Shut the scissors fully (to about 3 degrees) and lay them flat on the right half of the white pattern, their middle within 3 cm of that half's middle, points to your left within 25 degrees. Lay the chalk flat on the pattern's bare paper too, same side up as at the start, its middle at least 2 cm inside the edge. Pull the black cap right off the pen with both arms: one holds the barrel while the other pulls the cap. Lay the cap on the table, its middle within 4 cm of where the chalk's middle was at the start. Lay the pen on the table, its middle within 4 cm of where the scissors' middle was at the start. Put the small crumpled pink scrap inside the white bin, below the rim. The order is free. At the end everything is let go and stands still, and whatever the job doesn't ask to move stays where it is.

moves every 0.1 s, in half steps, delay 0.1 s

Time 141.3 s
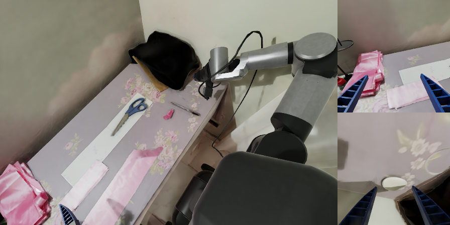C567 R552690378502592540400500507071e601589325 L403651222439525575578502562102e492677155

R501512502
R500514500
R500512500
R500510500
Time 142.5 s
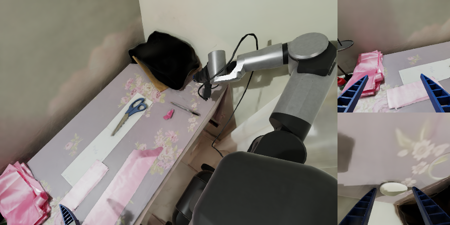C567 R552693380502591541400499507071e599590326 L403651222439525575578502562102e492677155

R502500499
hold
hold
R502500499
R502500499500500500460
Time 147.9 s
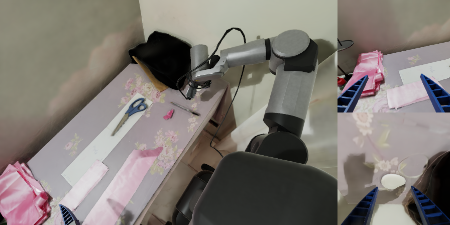C567 R545689370516594530413499549066e587591331 L403651222439525575578502562102e492677155

R503514498
R500516497
R500514497
R499512498
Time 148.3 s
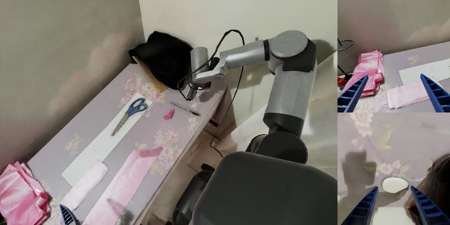C567 R545691370516594530413500549066e587592331 L403651222439525575578502562102e492677155

R499510498
R500510500
R498508501
R498506501
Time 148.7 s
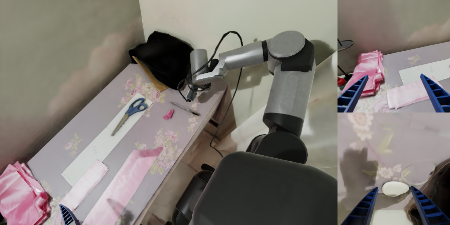C567 R545693370516594530412500548066e586593331 L403651222439525575578502562102e492677155

R498506501e501512502
R500500500
R500500500
hold
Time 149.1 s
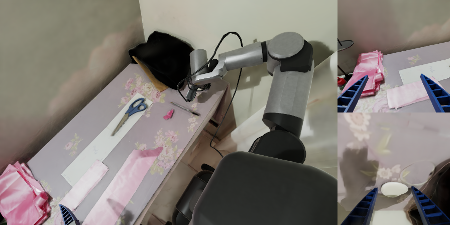C567 R545693370516594530412499548066e587594331 L403651222439525575578502562102e492677155

hold
hold
hold
R500500500500500500460
R500500500500500500460
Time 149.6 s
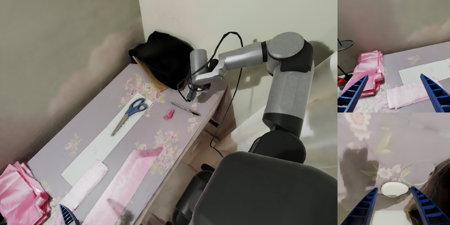C567 R545693370516594530413500548054e587594331 L403651222439525575578502562102e492677155

R500500500500500500460
R500500500500500500460
R500500500500500500460
R500500500500500500460
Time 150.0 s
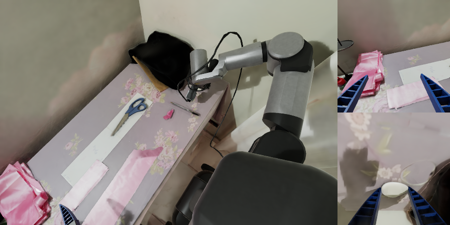C567 R545693370516594530413500548051e587594331 L403651222439525575578502562102e492677155

R500490500
R500480500
R498460501
R498446501
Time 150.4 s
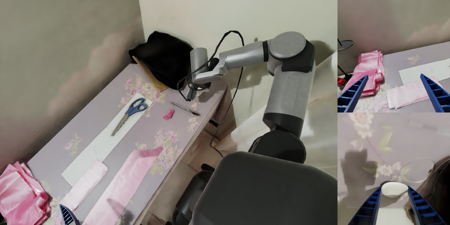C567 R545690370517594530413500548051e588593331 L403651222439525575578502562102e492677155

R497462502
R497486502
hold
hold
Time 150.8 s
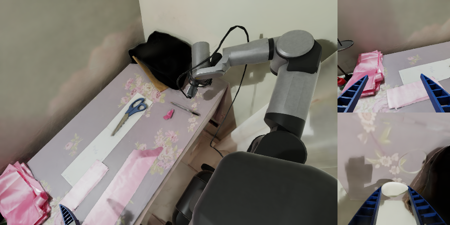C567 R545685370516594530412500548051e588591330 L403651222439525575578502562102e492677155

hold
R488496484
R474492467
R460492458
R458492459
R457494460500490500490
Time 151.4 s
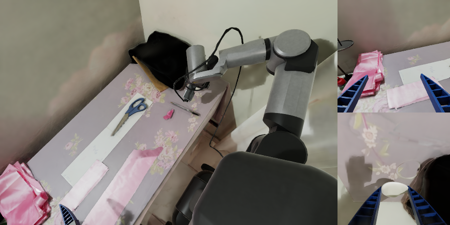C567 R539683363517594530413500549051e585591331 L403651222439525575578502562102e492677155

R455494462500484500490
R452496464501480502490
R450496465501476502490
R450496465500476500490
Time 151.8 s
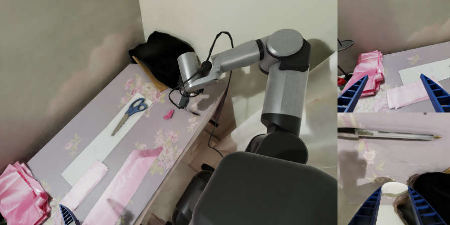C567 R530683355512594532407499537051e580592332 L403651222439525575578502562102e492677155

R450496468500476500490
R448498469500476500490
R450498468500476500490e463488498
R450496468500476500490e462484497
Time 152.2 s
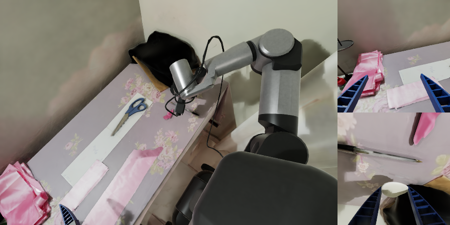C567 R520682349507594534402500521051e574591332 L403651222439525575578502562102e492677155

R451496470500476500490
R448498469500476500490
R450498468500476500490
R447496468501476502490
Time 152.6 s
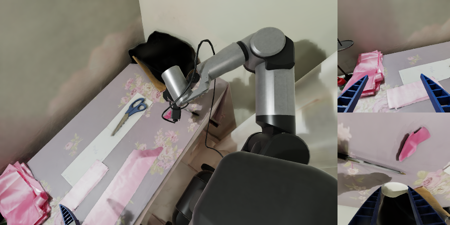C567 R510682343502594534400500504051e567590332 L403651222439525575578502562102e492677155

R448496469501478502490
R449498466498476501490
R447498468498476501490e463488491
R448498469501478502490e460486488
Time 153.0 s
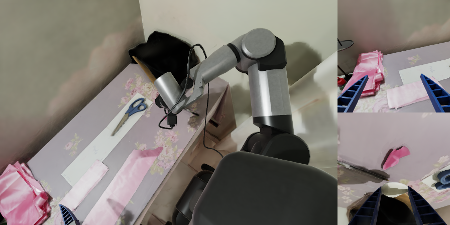C567 R500681336495594534401500487051e560590331 L403651222439525575578502562102e492677155

R449498471503478500490
R451498470500478500490
R448498469498476501490
R448498469498476501490
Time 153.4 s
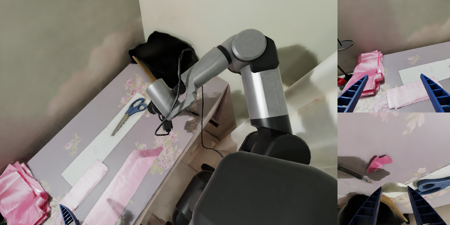C567 R490681330490594533405500470050e552589329 L403651222439525575578502562102e492677155

R450500468501478502490
R450500468501478502490
R447500468500476500490
R448500469500478500490
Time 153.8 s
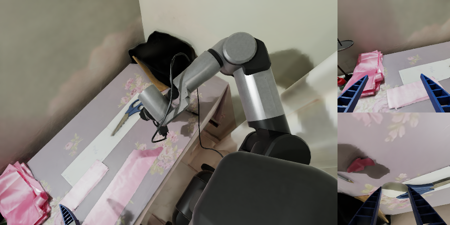C567 R480681324485594531411500454050e546589326 L403651222439525575578502562102e492677155

R449500466498478501490
R450500468498478501490
R448500469498478501490
R450502468500478500490
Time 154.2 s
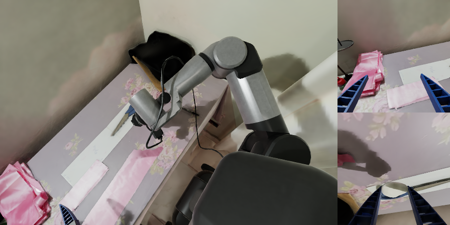C567 R470681317480594527420500440050e540590324 L403651222439525575578502562102e492677155

R450502468501478502490
R449502466500478503490
R450502468498478501490
R450504468500478500490
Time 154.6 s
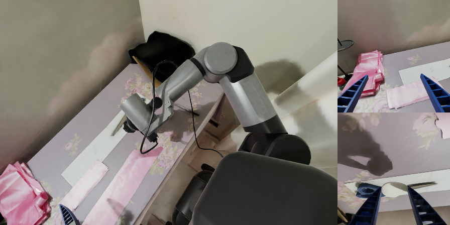C567 R460681311475594524431500428050e534592321 L403651222439525575578502562102e492677155

R450504468500478500490
R451504467498478501490
R450504468498480501490
R450506468500480500490
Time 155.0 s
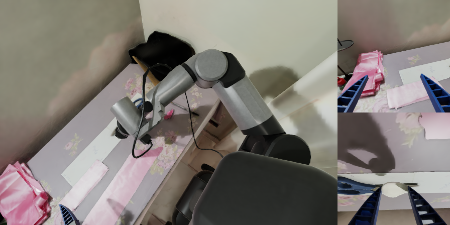C567 R450682305472594519444500417050e528594317 L403651222439525575578502562102e492677155

R450504468500478500490
R451504467498478501490
R450504468498480501490
R451506467498480501490
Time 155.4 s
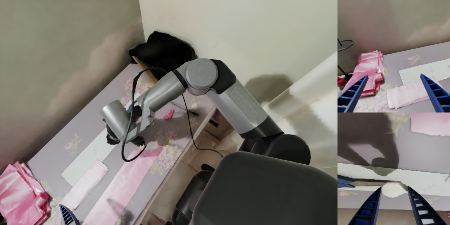C567 R440683298469594515459500409050e522597312 L403651222439525575578502562102e492677155

R450506468498478501490
R451506470500478500490
R450504468500480500490
R453506468498480501490e473534468
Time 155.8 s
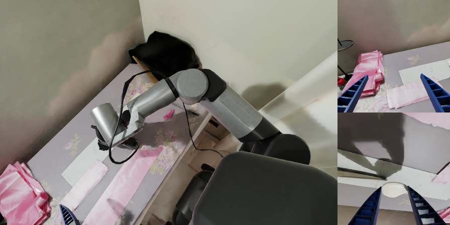C567 R430684292467594509475501403050e516601306 L403651222439525575578502562102e492677155

R458508472498482501490e478534472
R472510481497488500490
R486518488
R493524498
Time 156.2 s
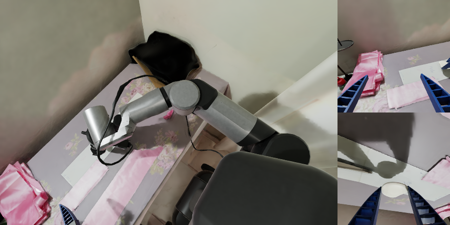C567 R424686288466594505484500401050e513606301 L403651222439525575578502562102e492677155

R498524497
R496520498
R496518498
R497512500
